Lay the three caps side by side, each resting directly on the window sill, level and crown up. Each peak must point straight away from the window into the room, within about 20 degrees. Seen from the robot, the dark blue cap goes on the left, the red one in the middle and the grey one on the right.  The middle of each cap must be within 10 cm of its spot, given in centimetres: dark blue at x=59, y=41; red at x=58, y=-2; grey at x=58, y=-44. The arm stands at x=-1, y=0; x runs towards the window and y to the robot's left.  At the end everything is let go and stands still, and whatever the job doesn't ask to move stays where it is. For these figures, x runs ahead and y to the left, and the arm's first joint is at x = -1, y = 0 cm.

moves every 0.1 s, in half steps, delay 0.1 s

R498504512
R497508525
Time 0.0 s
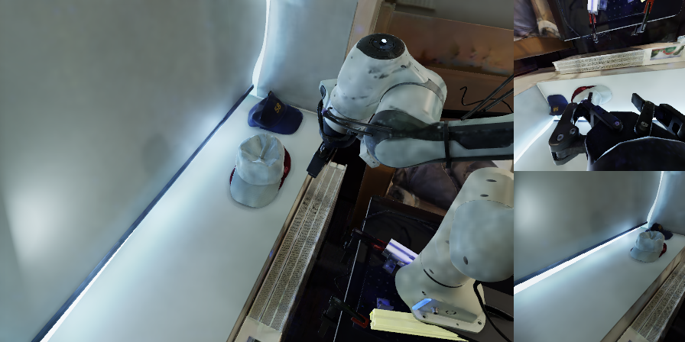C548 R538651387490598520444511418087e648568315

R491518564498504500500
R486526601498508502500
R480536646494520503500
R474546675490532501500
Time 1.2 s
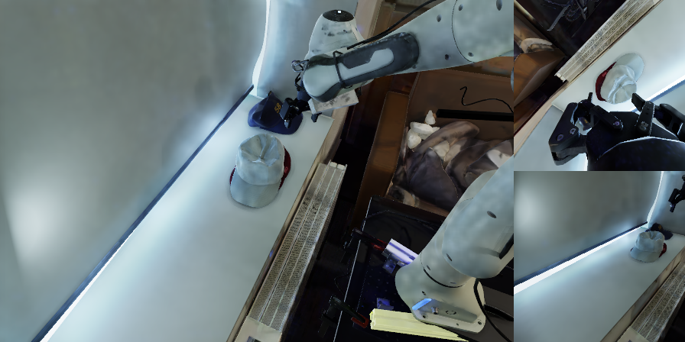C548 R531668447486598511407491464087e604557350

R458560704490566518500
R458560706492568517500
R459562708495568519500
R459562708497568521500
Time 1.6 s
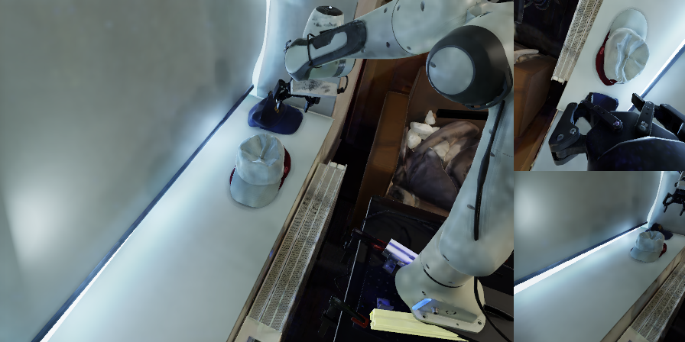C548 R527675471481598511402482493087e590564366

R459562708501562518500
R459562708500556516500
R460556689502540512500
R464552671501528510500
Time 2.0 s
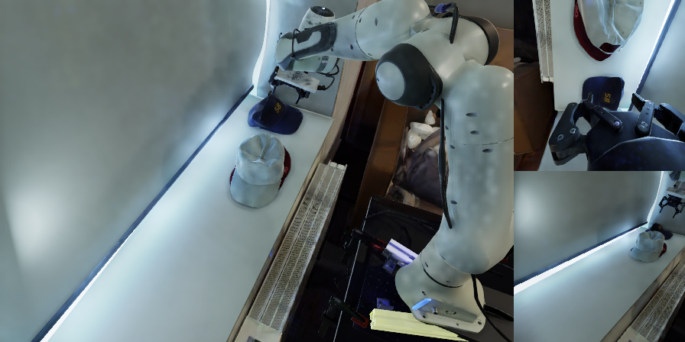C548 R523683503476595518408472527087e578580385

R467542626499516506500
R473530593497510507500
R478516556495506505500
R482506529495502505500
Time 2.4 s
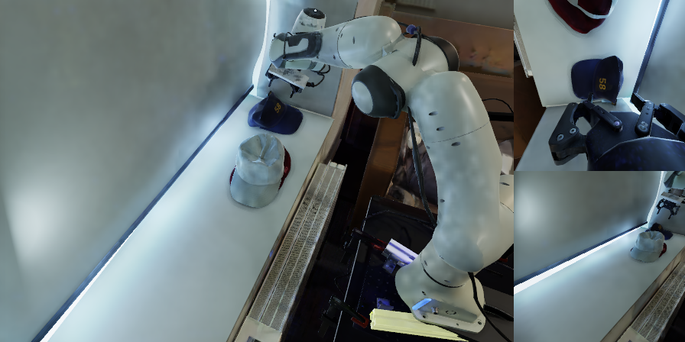C548 R520690521476595522411470534087e574595397

R486500514495502505500
R488500504495502505500
R492500499495502505500
R493502497494502503500
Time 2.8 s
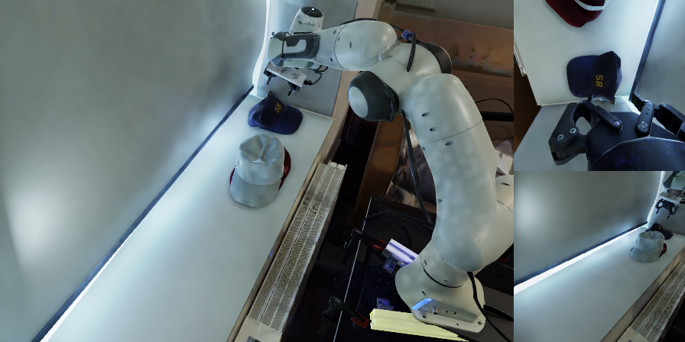C548 R519690524476595522411469534087e573600400

R498504498
hold
hold
hold
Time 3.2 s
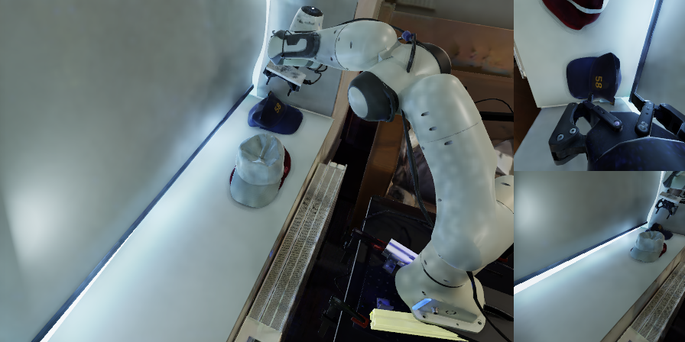C548 R518690523475595520412469536087e574600400

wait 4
R496512501
R494528503500502500500
R487564510500508500500
R480594517500512500500
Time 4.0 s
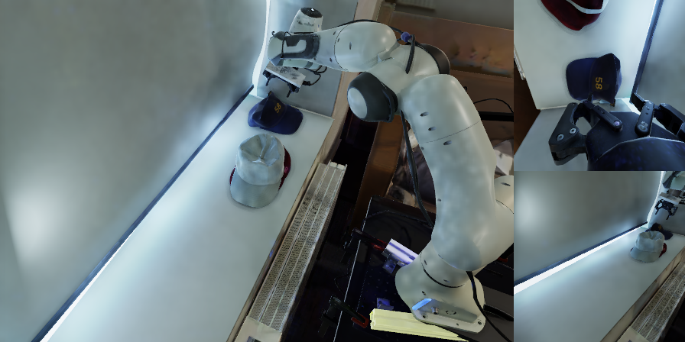C548 R518692523475595519412469537087e573602401

R479600523504510501500
R478596529506508501500
R480572529508504501500
R484548529508502501500
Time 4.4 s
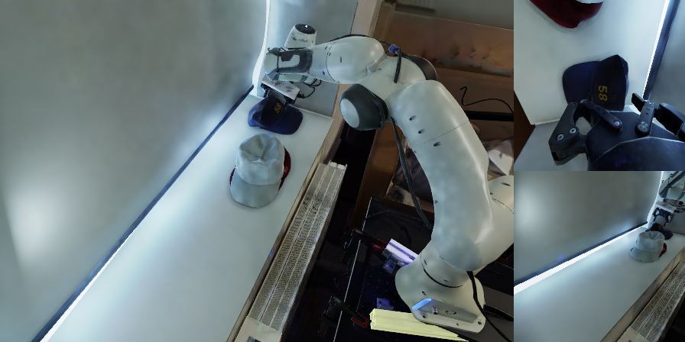C548 R516707523476595518414471541087e571610404

R488520526508502503460
R493504523508502503460
R495496519507502503460
R496496517506502501460
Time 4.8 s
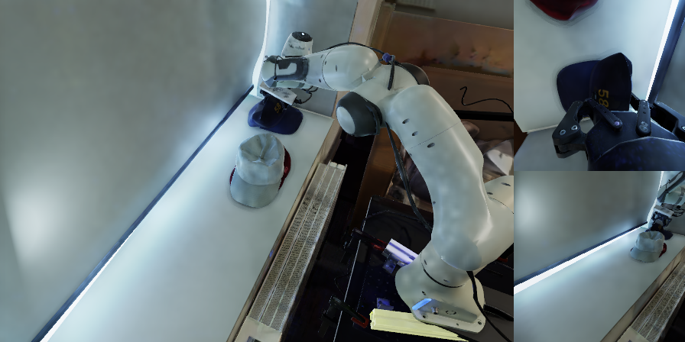C548 R514711525476595519414470541069e570615405

R498498512506500501460
R499504510504500501460
R501506508504500499460
R501506506504500499463
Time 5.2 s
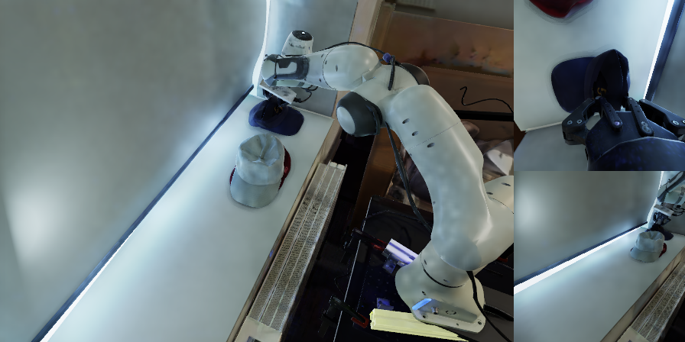C548 R514710526476595520414469541036e571615405

R501502504502500500464
R501500504502500500464
hold
R500496502
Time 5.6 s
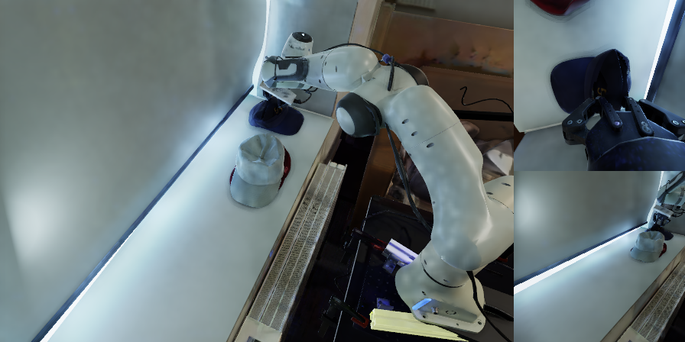C548 R514711526476595521414469541036e571616405

hold
hold
R500488500
R500478500
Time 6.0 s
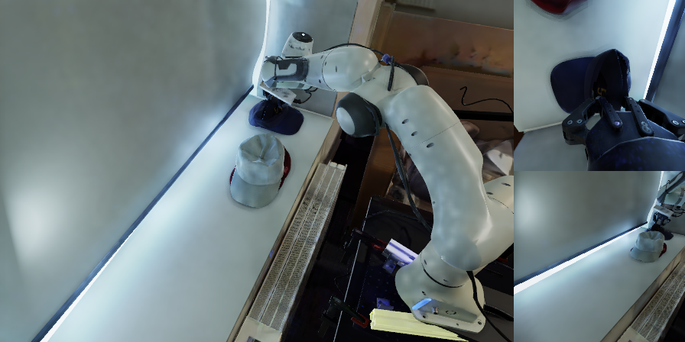C548 R514711527475595521415468541036e571616405

R502450498
R504424497
R507390493
R510366486
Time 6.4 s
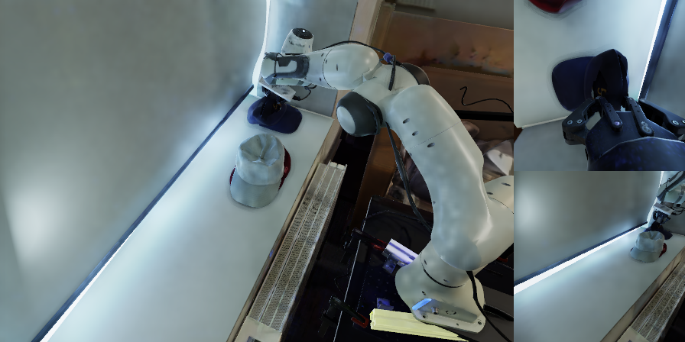C548 R513706529474594524415466540036e571614405

R513362480493500495490
R515370476491500495490
R516402473491500493490
R516432473491500493490
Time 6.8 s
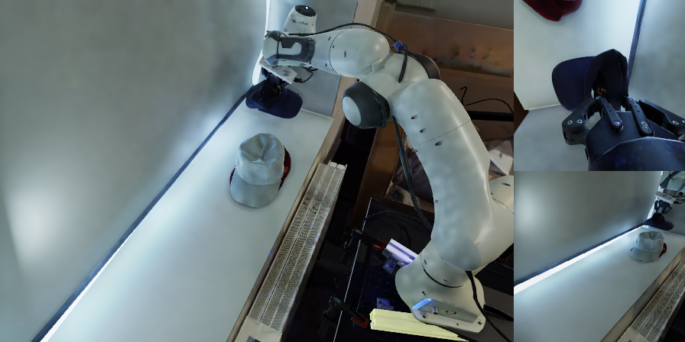C548 R512689530473593525415465539036e572608403

R516464473491502493490
R515484476491502493490
R515492476493502493490
R515494478493502493490
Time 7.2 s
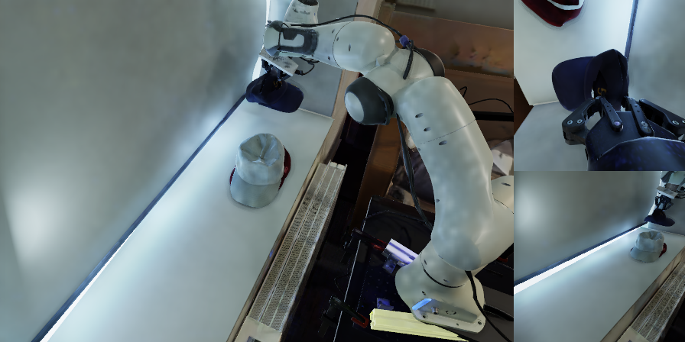C548 R512681529473593524415465539036e573605402

R515492478493502493490
R515492478493500493490
R511492480493500495490
R508490483
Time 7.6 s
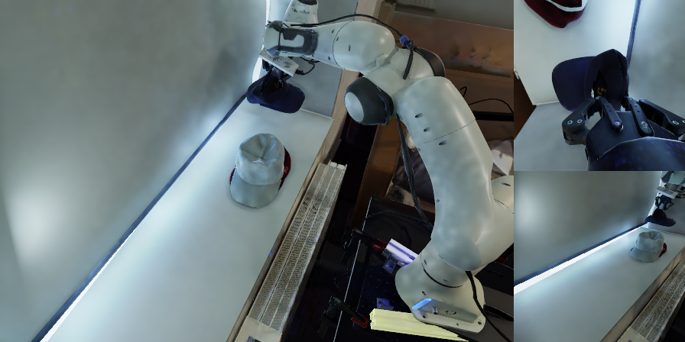C548 R513682529474594523415467540036e573605402

R505492489
R503498492
R503502495
R502504498
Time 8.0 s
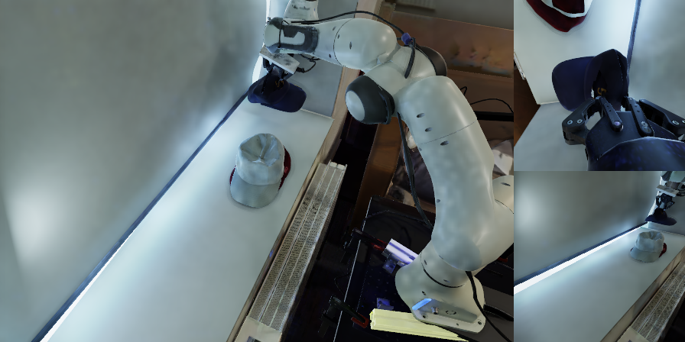C548 R514680527476595521414469541036e573603402

hold
hold
hold
hold
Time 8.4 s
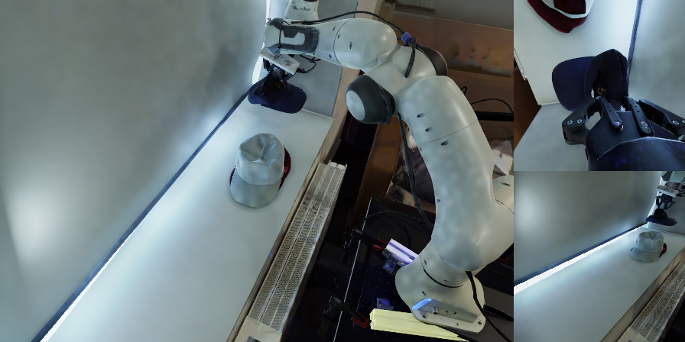C548 R514681526476595521414469541036e573602401

hold
R494496489
R488494475
R475484439
R463476410
R451466368
R443458336
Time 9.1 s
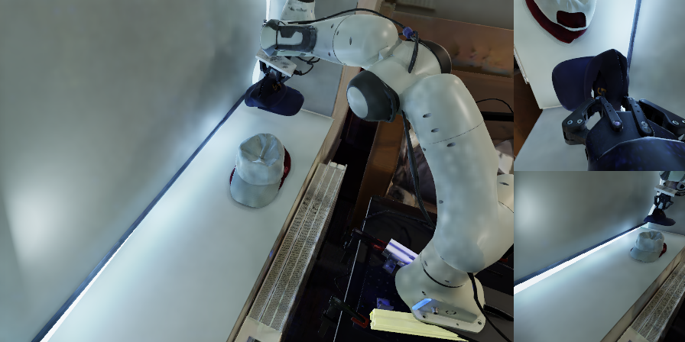C548 R510679519476595520414469540036e572596396

R441464314
R446470304
R450482303502506502490
R452490307502506502490
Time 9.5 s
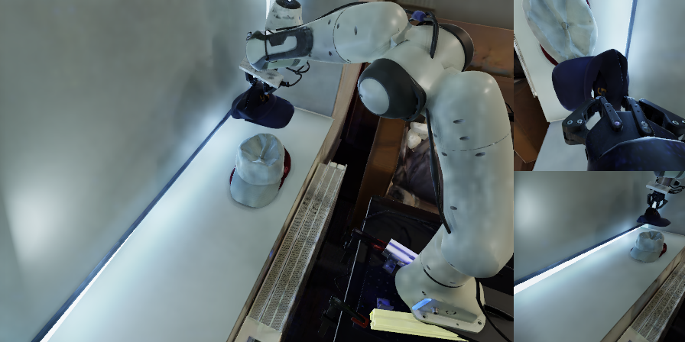C548 R498674493476595520413470540036e571581380

R451494313505506503490
R450494319505506503490
R447492324505506503490
R443488328505506505490
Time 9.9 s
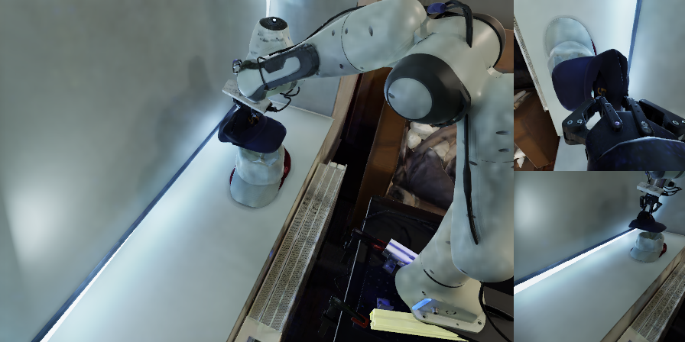C548 R488675462478596520414472542036e574570365

R438486331505506505490
R436486335505506507490
R433490338505508507490
R431494340505508507490
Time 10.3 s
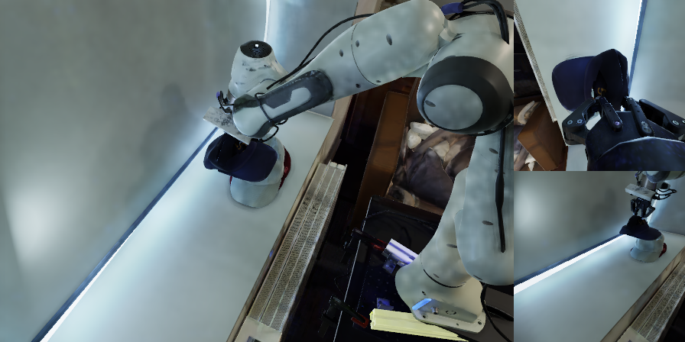C548 R479676433479596520414472543036e577565354

R427502343505508507490
R423506343505506507490
R420514346503506508490
R416520346503506508490
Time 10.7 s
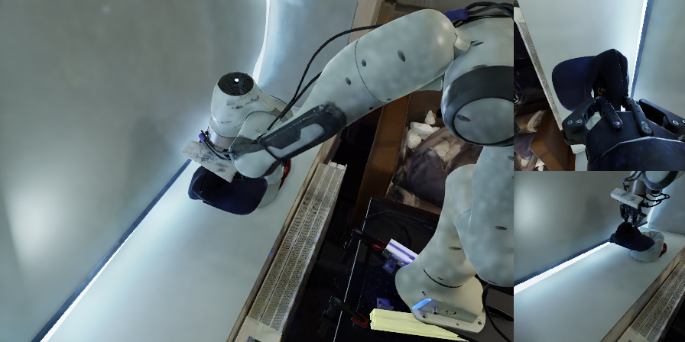C548 R470679405480596522415472545036e578563347

R412524347503506510490
R406530348503506508490
R402536348503506508490
R396540347503506508490
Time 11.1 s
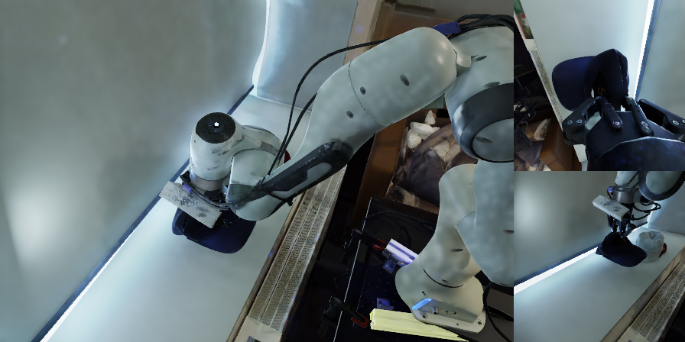C548 R462683377480595522416472546036e575564341

R388540348503506508490
R383540347503506506490
R383542345503506504490
R383542345503508504490
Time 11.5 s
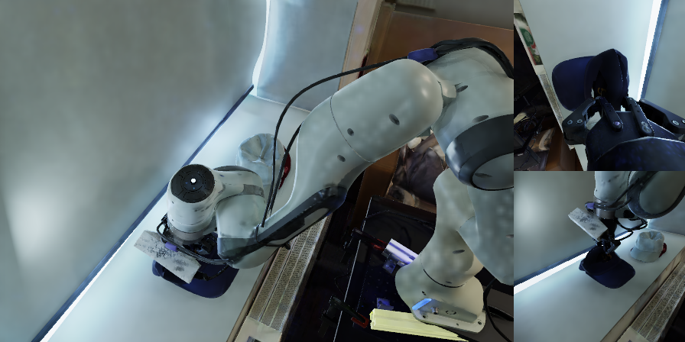C548 R453689351479595522417470547036e568568333

R383548343505506503490
R383554343504506501490
R394564365502506502490
R401574387
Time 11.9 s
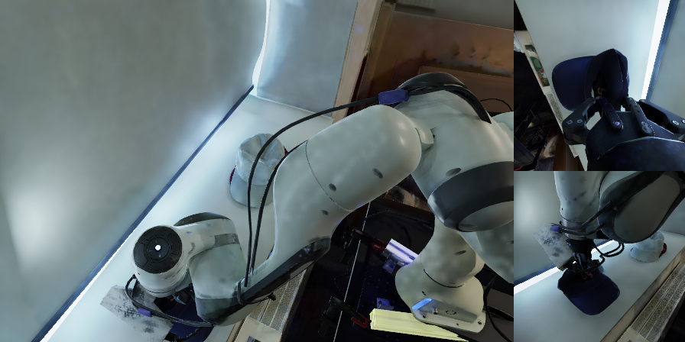C548 R442696325479595523418470548036e559576324

R419576431
R434576461
R447562483
R454546492
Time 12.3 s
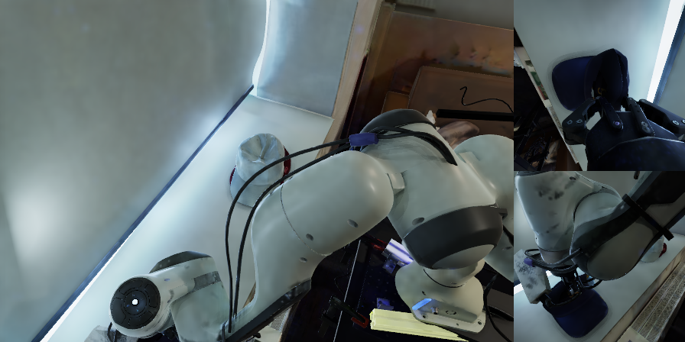C548 R436706314479595525418469548036e552585317

R458526492499502504540
R460514491497502505540e480532489
R463508493497502505540
R465510493497502505540
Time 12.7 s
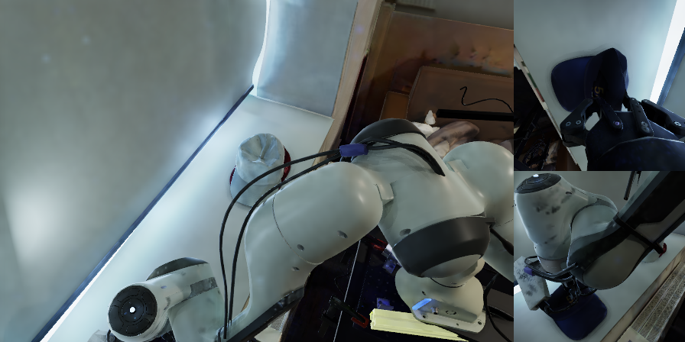C548 R435709314480595525418469548048e549588316

R467512493497502505534
R466512491496502503525
R469510492496500503516
R473506494498498502507
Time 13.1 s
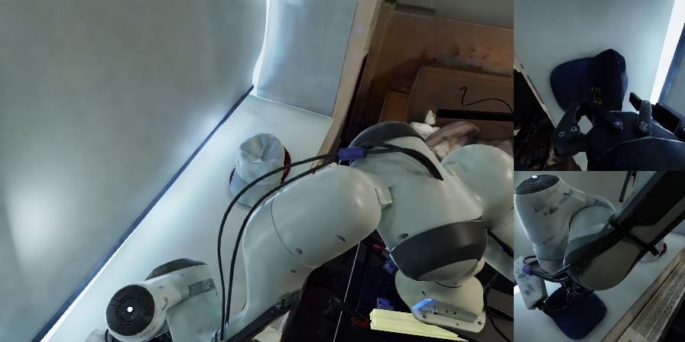C548 R434710314479595525419469550084e549589316

R481502497
R490498497
R498496498
hold
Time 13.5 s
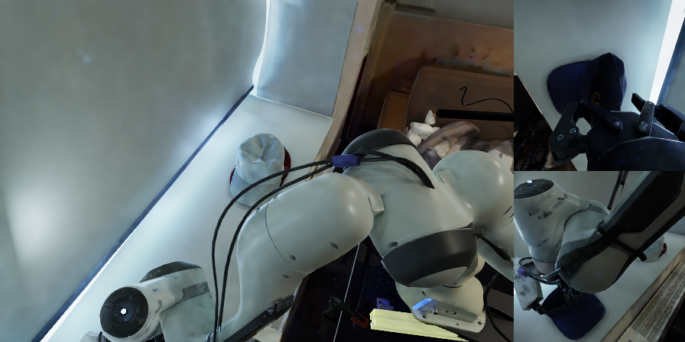C548 R431711313478595524419469550087e547592315

R504498501
R504498501
R504498501
R504498501
R504498501
R504498501
R504498501
R504498501
R504498501
R504498501
R504498501
R504498501
R504498501
R504498501
R504498501
R504498501
hold
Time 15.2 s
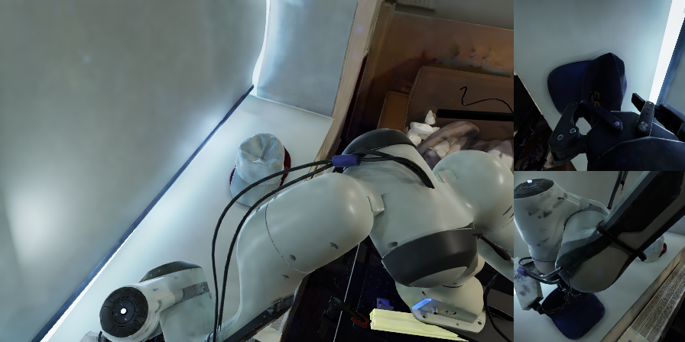C548 R431711313478595524419469549087e547592315

hold
hold
hold
hold
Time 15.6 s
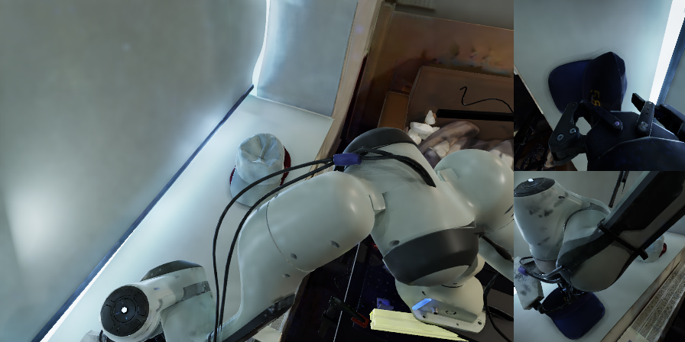C548 R431711313479595524419469549087e548591315

R500488498
R501474496
R506438497
R514406498
R533388520500502498500
R553382543501506496500
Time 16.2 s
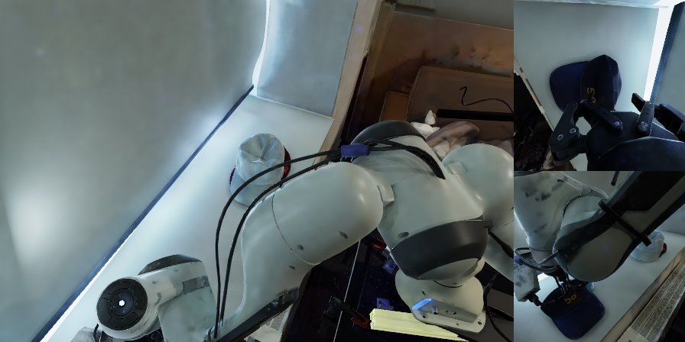C548 R430705313476594523419468549087e549589316

R579406586501512492500
R596434620499518490500
R608464646494528489500
R613484660492536487500
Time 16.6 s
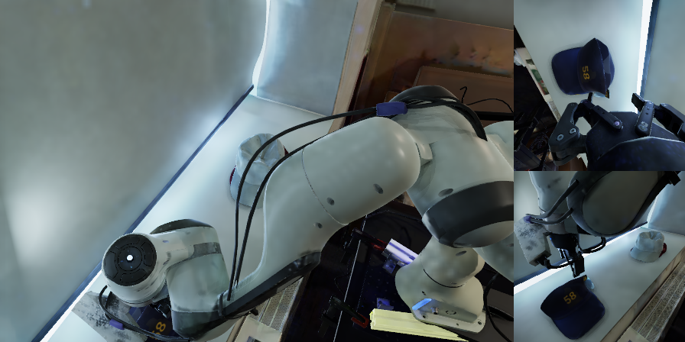C548 R436689322477595523421468553087e558578321

R613492660488542488500
R609494654486544488500
R606492651484546490500
R604488649485546492500
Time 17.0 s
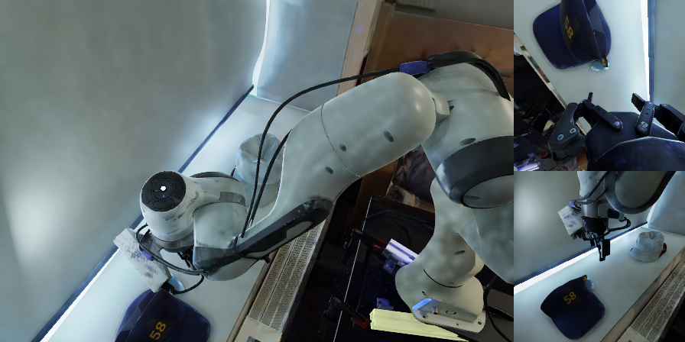C548 R453688352488597522434476571087e566570331

R602486647485548492500
R600484648485548492500
R597484646483548494500
R593484646483546494500
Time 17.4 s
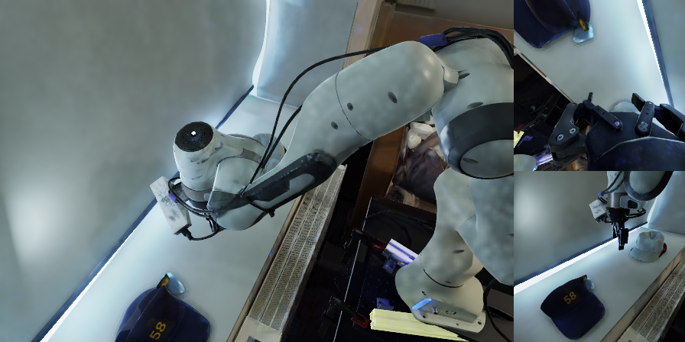C548 R468688377495598517454483587087e572566339

R591484647483546496500
R589484647483546496500
R585484647484546498500
R584484648482546499500
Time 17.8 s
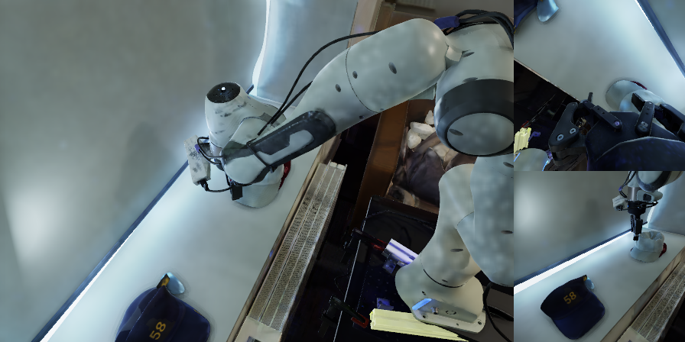C548 R482687402499600510476490597087e575564346

R582484648484540498500
R576482651486536498500
R560482641490526497500
R546488629493516497500
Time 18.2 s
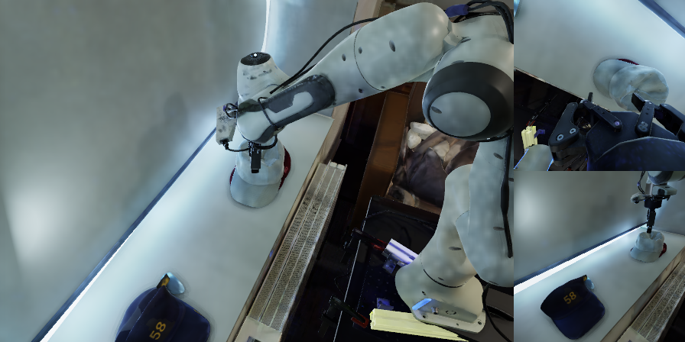C548 R498686425498600502497498600087e577564352

R524494598497508496500
R508498570497504494500
R491500540499502494500
R483498523499500494500
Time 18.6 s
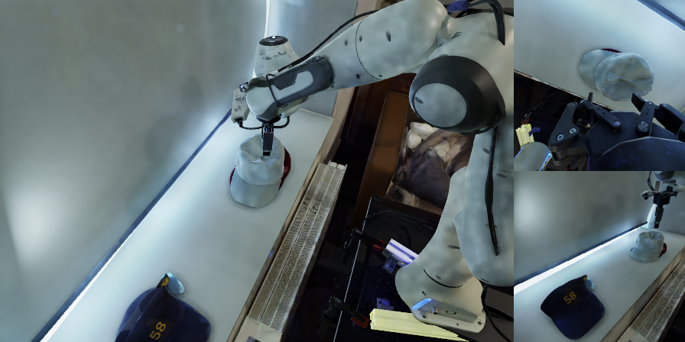C548 R506685439497600500503500600087e577565356

R482496515499500494500
R482496513497500494500
R481494511497500494500
R483494510
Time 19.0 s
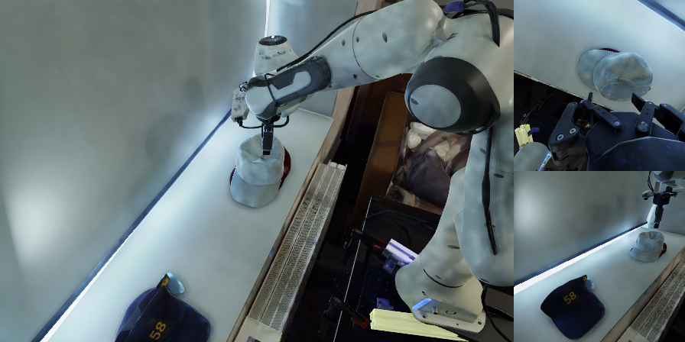C548 R506685440498600500503500600087e576566357

R484494512
R486496514
R491496511
R497496507
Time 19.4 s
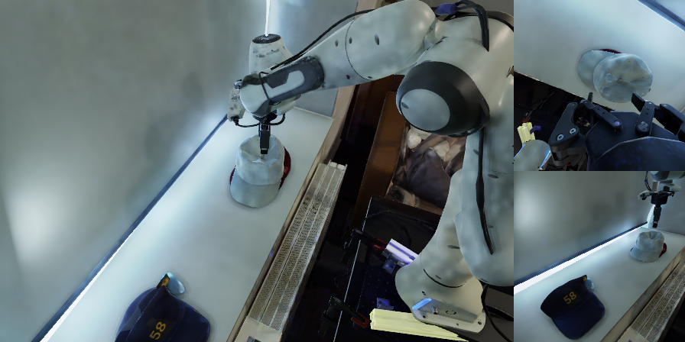C548 R504685441500600499503501600087e573567357

R500496502
R502496498
R501498496
R501498496
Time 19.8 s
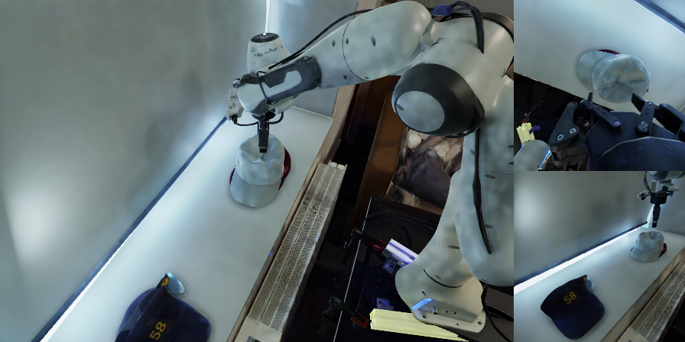C548 R504685442500600500503500600087e572568358

R501498496
R501498496
R501498496
R501498496
R501498496
R501498496
R503508492
R504516487
R507544477500506500500
R508568471502510502500
R503588475504510501500
R500600484506510501500
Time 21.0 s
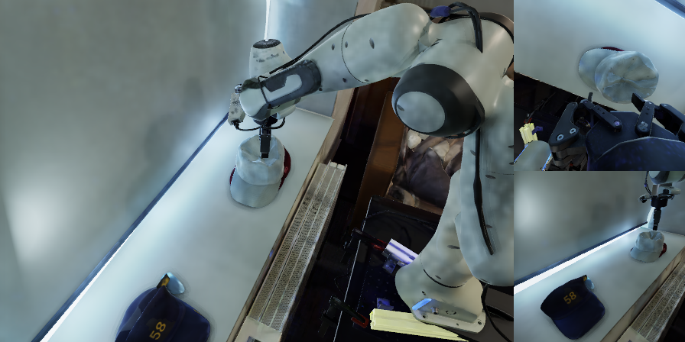C548 R505690438500600497505503600087e572568357

R495592495506508501500
R495582505506506501500
R491562511506504501500
R492548513506502501500
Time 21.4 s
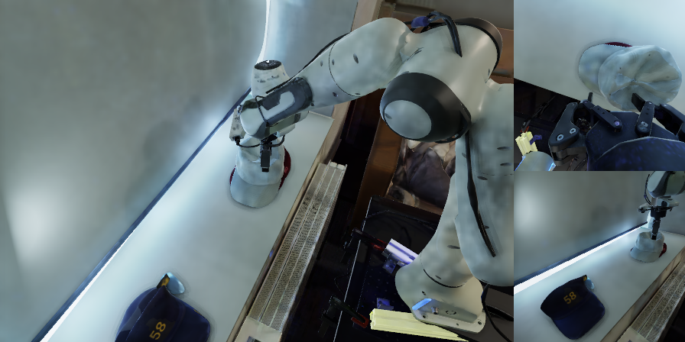C548 R506700435500600497508503600087e568571358

R492530515506500501460
R492520515507500503460
R492514515507500503460
R492512515507500503460
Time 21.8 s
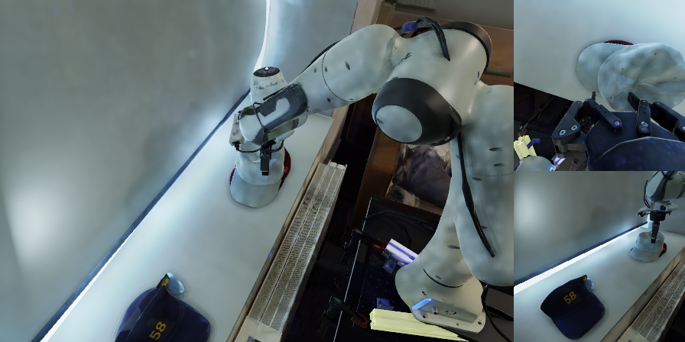C548 R506705435501600498509502600069e566573358

R494512513505500503460
R494512513505500503460
R495512509504500501460
R497510507502498500464
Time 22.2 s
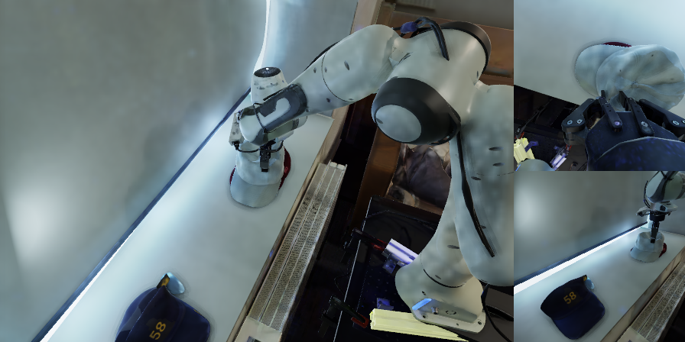C548 R505705436500600499510501600031e566573359

R500510502502498498473
R502508502502498498474
R502508502502498498474
R502506502500498498474
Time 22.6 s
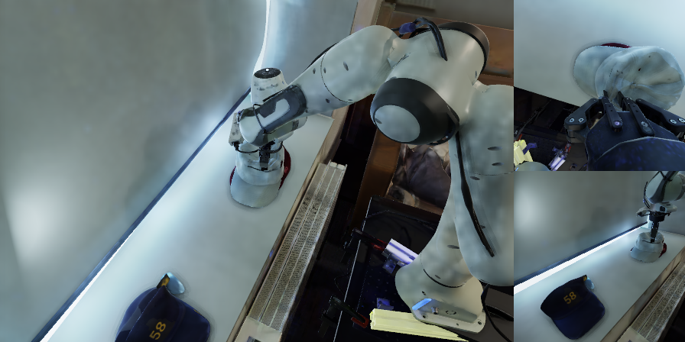C548 R505706437499600500510500600026e565573359

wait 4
R502490502
R502476502
R502442502
R502406500
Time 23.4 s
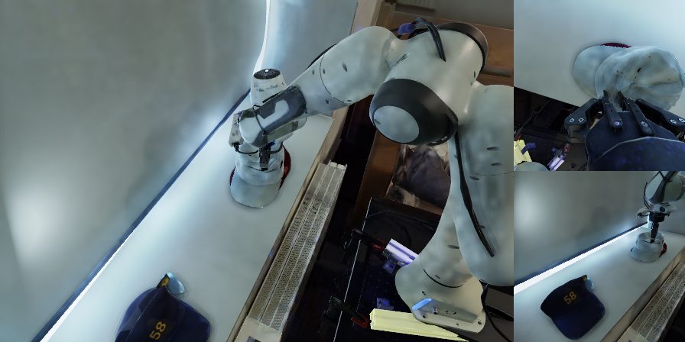C548 R505706437500600500508500600026e565573359

R503374495
R505352491
R504366483496506503490
R505388479496508503490
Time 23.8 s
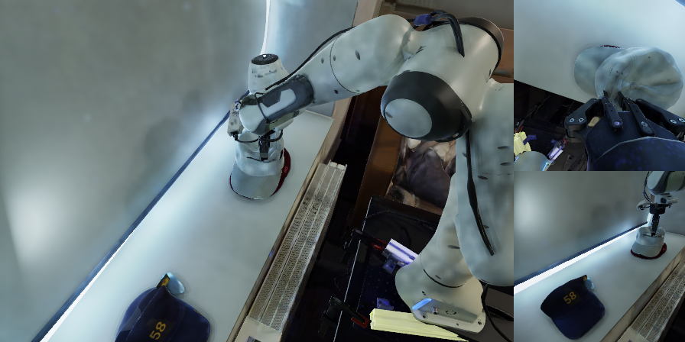C548 R505694440501600502506498600026e569570358

R507424477496508501490
R509450479496508501490
R507466481496506499490
R507472481498506498490
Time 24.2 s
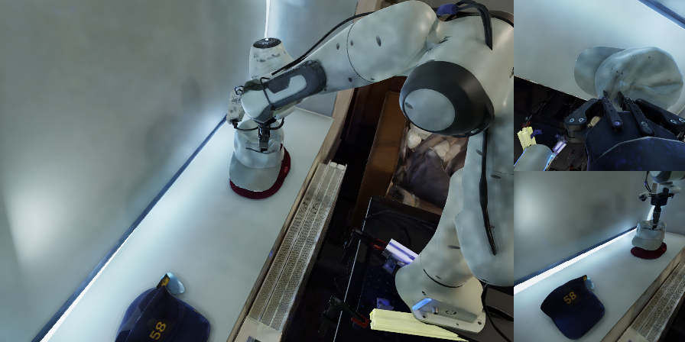C548 R504686439499600501506499600026e574567356

R508472483498506498490
R508472483498506498490
R506472483498506500490
R504476487
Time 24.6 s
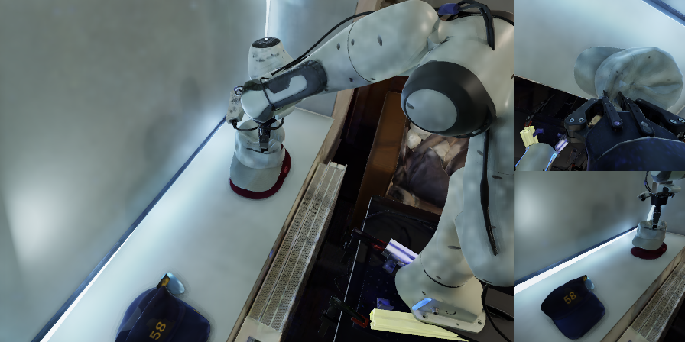C548 R505685438501600501508499600026e575566356

R505484491
R505494495
R506504497
R502508498
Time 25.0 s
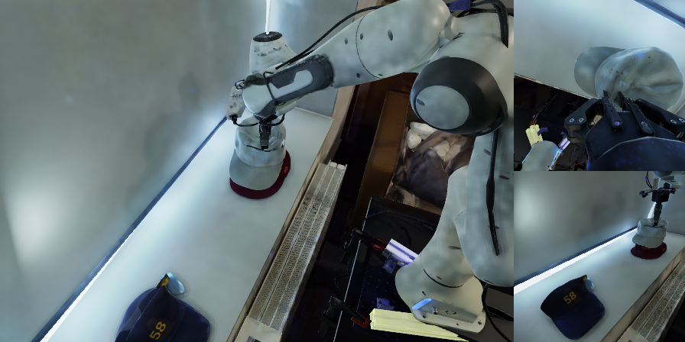C548 R505682437500600500509500600026e577565355

R500506500
R496504503
R495502505
R495500505
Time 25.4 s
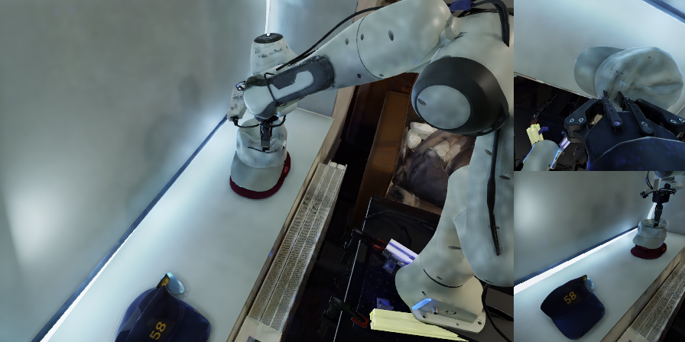C548 R506682436500600500509500600026e577565355

R495500505
R495500505
R495500507
R501500518
R506500529
R521502566500488500490
R536502600500476500490
R552504642500448500490
R560508667498426498490
